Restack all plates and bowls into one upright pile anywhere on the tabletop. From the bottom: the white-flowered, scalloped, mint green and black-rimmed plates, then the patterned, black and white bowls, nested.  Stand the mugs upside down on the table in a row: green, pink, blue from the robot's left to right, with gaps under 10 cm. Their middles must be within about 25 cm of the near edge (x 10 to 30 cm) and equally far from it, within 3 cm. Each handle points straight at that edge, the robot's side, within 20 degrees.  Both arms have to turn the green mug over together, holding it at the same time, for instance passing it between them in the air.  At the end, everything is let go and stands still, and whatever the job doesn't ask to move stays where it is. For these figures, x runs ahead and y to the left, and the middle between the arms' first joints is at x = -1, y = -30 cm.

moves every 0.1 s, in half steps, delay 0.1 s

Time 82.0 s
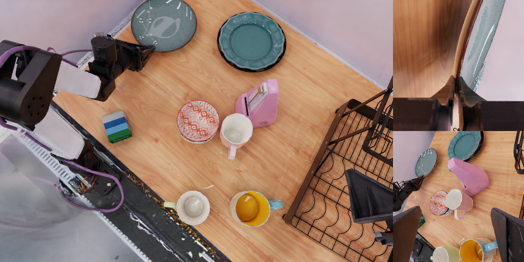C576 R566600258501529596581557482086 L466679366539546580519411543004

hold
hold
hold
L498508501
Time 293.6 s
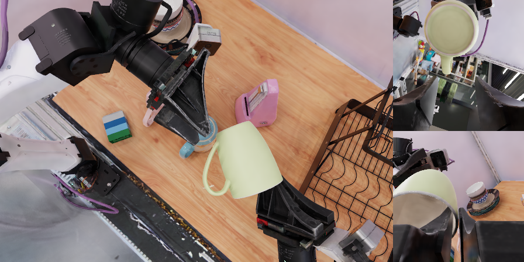C576 R529602262489461591579552532006 L505592271578524442530405501047

L509522461514494476500
L524516475512490483500
L529520494506488492500
L530524501502486499500
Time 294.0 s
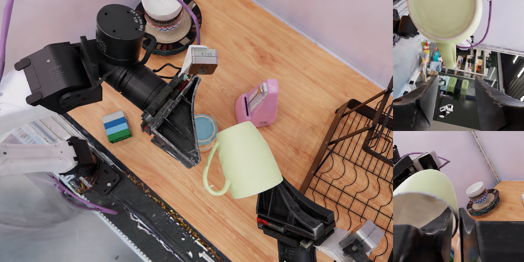C576 R529602262489461591579552532006 L503593261578517440516402493047

L527524501501486502500
L523526496501488504500
L522524495499488506500
L520522496499488506500
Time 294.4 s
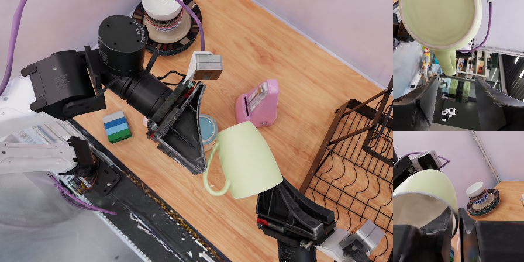C576 R529602262489461591579552532006 L505594259579516441515401492047

L520524496499488506500
L518526500499488506500
L518526506499488506500
L515526511499488506500
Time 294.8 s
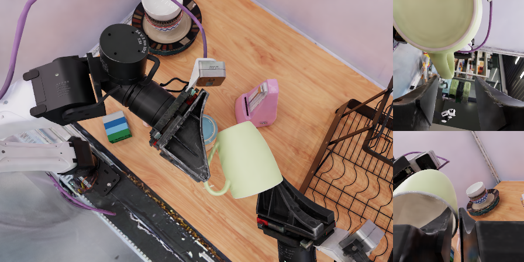C576 R529602262489461591579552532006 L506594257579516441515401492047

L513524513499490506500
L512524511499490506500
L512524511499490506500
L511522509499492506500
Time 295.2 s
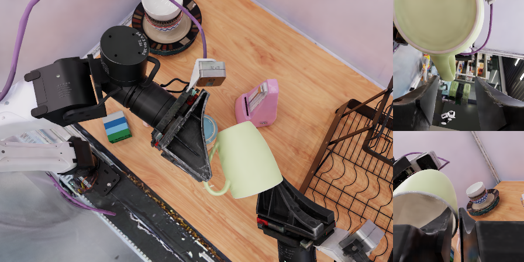C576 R529602262489461591579552532006 L507595257581517443516402493047

L506512508500494503460
L503502503500498500460
L501500502500500500464
L500498500502500499487
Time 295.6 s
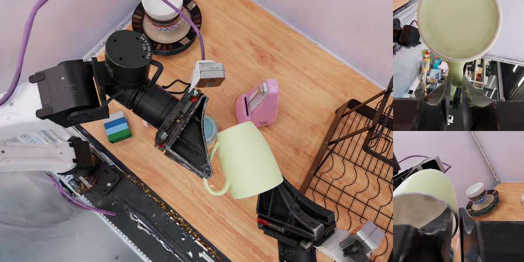C576 R529602262489460591580551532006 L507597258582519445519402495013

L500498500503500497488
L500498500503500497488
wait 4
R498502501498500501531
R498502501498500501531
R498502501498500501527
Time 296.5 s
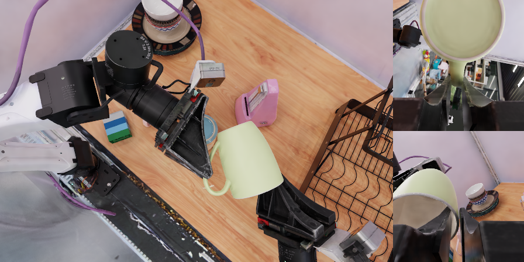C576 R529600261489458590579551533034 L508598258582520446519402493013

R503514503493500501500 L497494497
R501522504492502499500 L497492497
R501522504492500499500 L497490497
R500520503492500499500 L497492497
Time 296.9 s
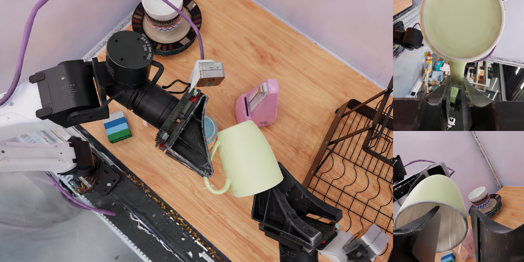C576 R529600261489458590579551534036 L508598259582520447519402493013

R514522476493502501500 L497492497
R520524446 L497492497
R521522441 L497492497
R517530436494496499500 L490492513509500505490
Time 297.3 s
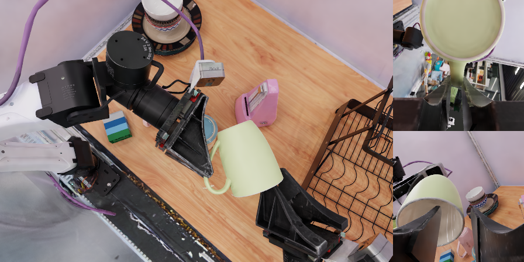C576 R534598255493456589580551531036 L508598259582520446519402493013

R512542446489490499500 L483492533523496512490
R505550465484490500500 L464502554534494519490
R497546484486490502500 L450512571539490522490
R483540501486488502500 L445532562533492524490
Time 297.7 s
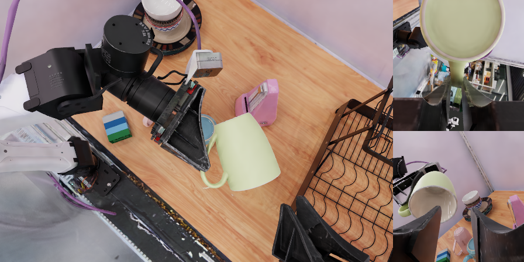C576 R537597246494454588582549531036 L505595264583528452522404483013

R483542511486488502500 L435550557530494530490
R486540512487490503500 L431554555528496531490
R488534510488490502500 L428550560529496528490
R489530509491492502500 L422546563530496527490
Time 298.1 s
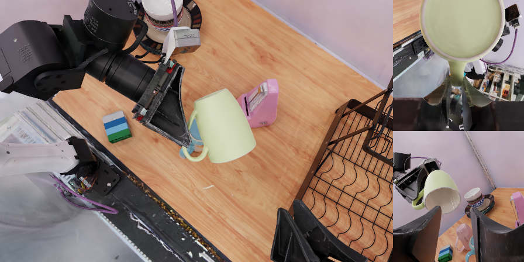C576 R536600246491457590580550532036 L497600274582542461533410472013

R492518506496496501500 L418548558530498527490
R496508501 L418548555532498528490
L417552554530498530490
R503492497 L417552551529500528490
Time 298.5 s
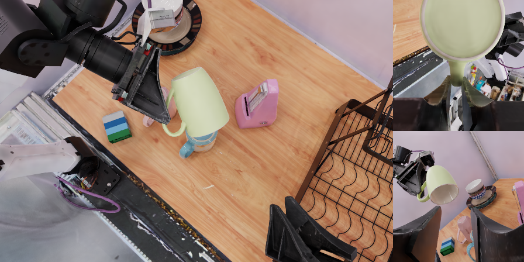C576 R535604247489461591579552532036 L488605285579555473543419460013

R503492497 L416554552527498529490
R503490497 L435540531518502524490
R503492497 L436540530518502524490
R503492497 L436542530516502523490
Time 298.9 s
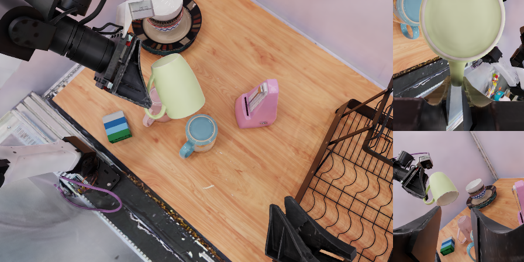C576 R535604247489460591579552532036 L479612293574565483551429452013

R504492499 L427548543521498525490
R504494499 L440542532512498521490
R503496500 L439550527511500522490
R504496499 L438560523509502524490
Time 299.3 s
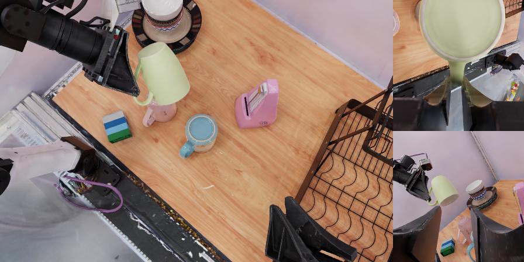C576 R535603247489459591579552533036 L473616301571570494556439445013

L428568532512498527490
L440554519508498522490
L441550520511500519490
L442552525515500518490
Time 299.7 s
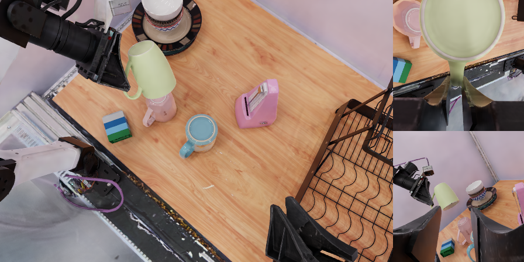C576 R535603247489459591579552532036 L466624307565576500563447443013

L434562534517498520490
L447552524513498518490
L449552527513500518490
L449554529515500518490
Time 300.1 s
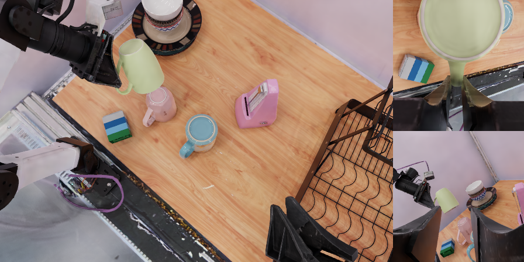C576 R535603247489459591579552532036 L459631314559580510567457440013

L439564536518496519490
L448552525511498517490
L448552528514498517490
L449552532514498517490
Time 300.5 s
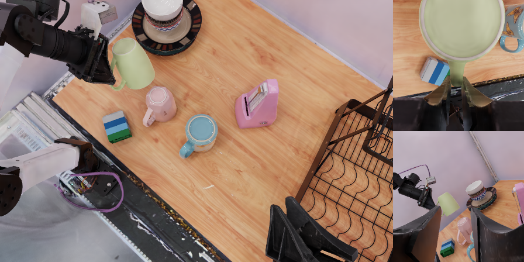C576 R535603247489459591579552532036 L453639319555582518571466438013

L441566539518496519490
L451550525511496517490
L456554526514498517490
L459560526517498517490
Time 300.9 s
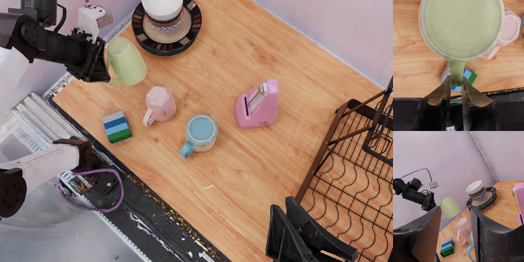C576 R535603247489459591579552532036 L446647325549583526574477437013

L457568523517496517490
L460574518515494518490
L469566516517494517490
L476558512516494516490
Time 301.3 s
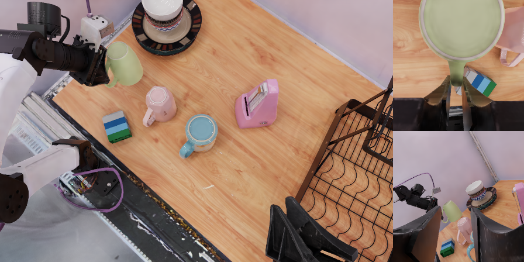C576 R535603247489459591579552532036 L442657328544584533576485437013

L481546508513496513490
L485536507509496511490
L490532503508496509490
L492530499505496509490
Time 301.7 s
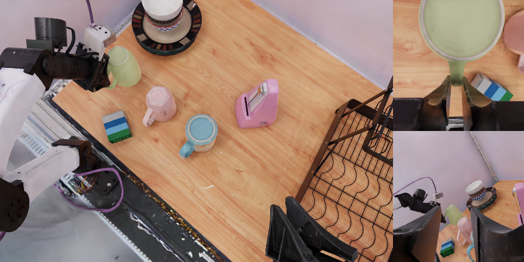C576 R535603247489459591579552532036 L440664330539583540578493438013

L492528496502496509490
L492526496502496509490
L491526495501496507490
L489526493501494507490
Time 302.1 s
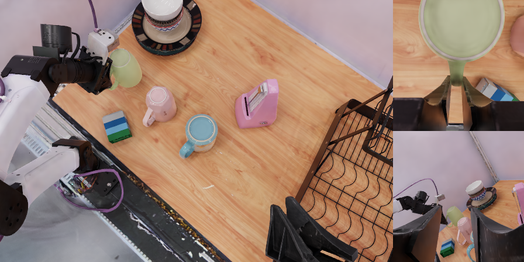C576 R535603247489459591579552532036 L441668330538582543578497437013

L491522492499494506490
L491516495499494506490
L492510494498496504490
L492508494497496505490
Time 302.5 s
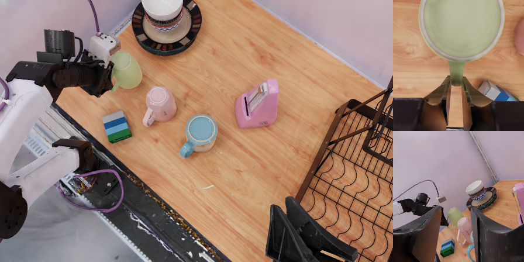C576 R535603247489459591579552532036 L440670330537582545578499438013

L492508491495496504490
L492508491494496505490
L491508489494496505490
L492508491495496504490
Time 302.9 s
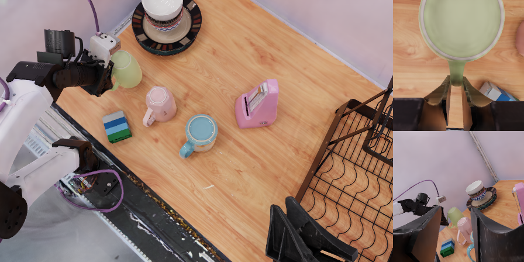C576 R535603247489459591579552532036 L440670331536582545579500438013

L494508490495498504490
L497506490
L498504491
L499504493
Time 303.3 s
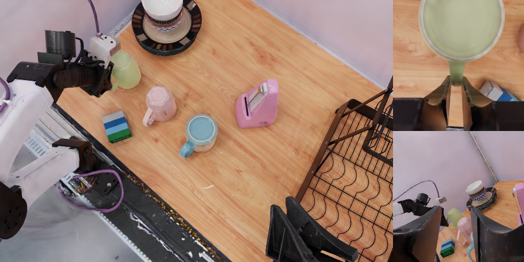C576 R535603247489459591579552533036 L439670330534582545579500439013

L499502496
hold
hold
hold
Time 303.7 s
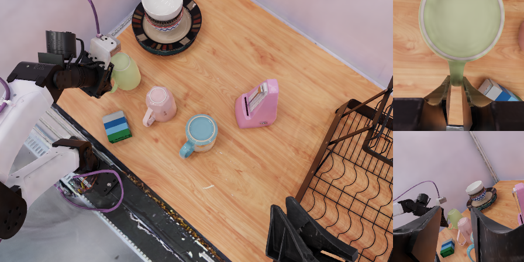C576 R535603247489459591579552533036 L439671329534583544579500439013

L500506500
L500512500
L500516500
L501518504
L502514512
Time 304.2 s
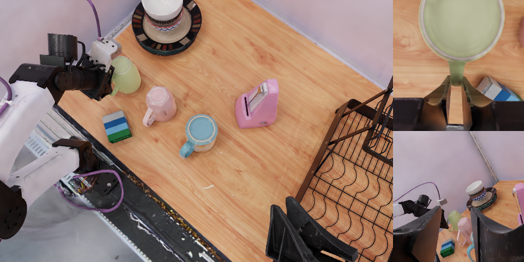C576 R535603247489459591579552533036 L439673327534585541579498439013

L503514516506500498490
L503508516506500498490
L503504516506500498490
L503500516
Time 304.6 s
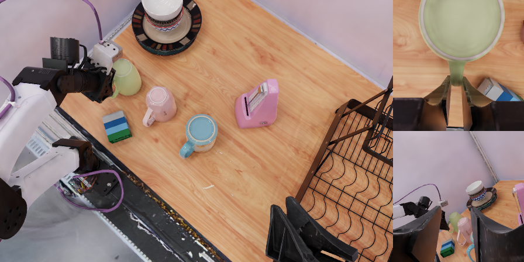C576 R535603247489459591579552533036 L439675327534584542579499439013

L502500514
L503500513
L502500512504500499535
L502500512504500499535
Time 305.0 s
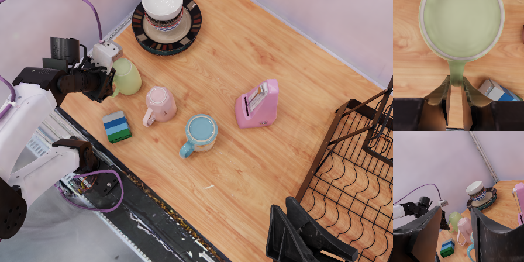C576 R535603247489459591579552533036 L439675328534584543579499439015

L501502507502500499532
L499506493
L500510487493500501500
L500510484493500501500
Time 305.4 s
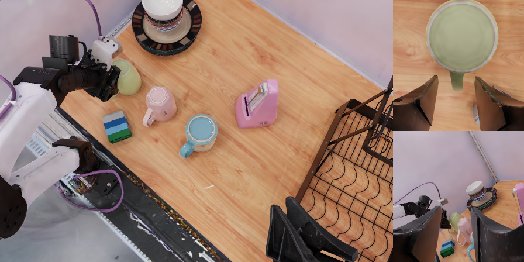C576 R535603247489459591579552533036 L440674331535581547579501439047

L498508486493500501500
L498508486493500501500
L497508487493500501500
L498508488493500501500
L499506493
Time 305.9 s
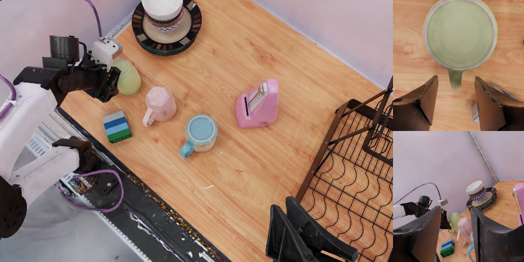C576 R535603247489459591579552533036 L439675330534583545579500439047

L501502494
hold
hold
hold
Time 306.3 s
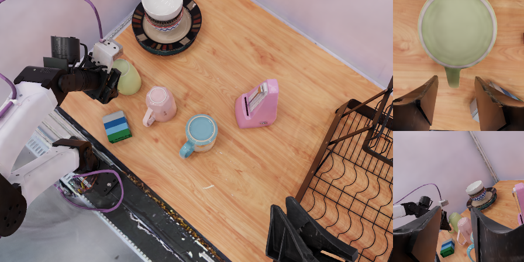C576 R535603247489459591579552532036 L439675329534584543579499439047

L500498503
L500498503
L501498504
L501498504
L501498504
L500498503
L500498503
L500498503
L500498503
L500498503
L500498503
L500498503
L501498504
L503498503
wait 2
L496470498
L491442492
L487406485
L485382482
L476374465497502500522
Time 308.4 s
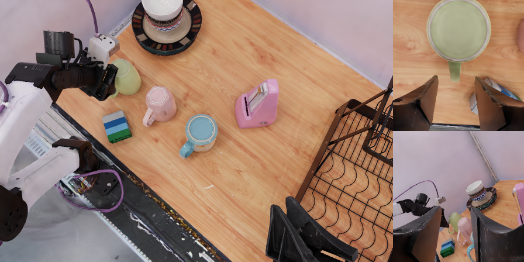C576 R535603247489459591579552532036 L439664330535581547580501440047

L471378449491502502522
L470392442487504503516
L474402438487504503500
L485444448486506502500
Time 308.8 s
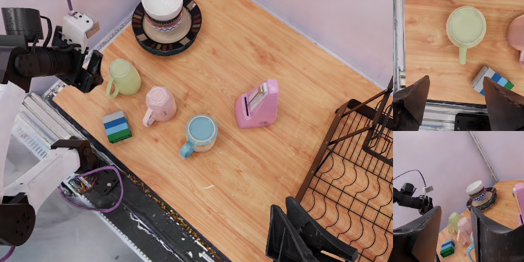C576 R535603247489459591579552532036 L435644328534580550580503441069

L493478457484506500500
L499502467486506502500
L499504477488504502500
L498500486493502501500
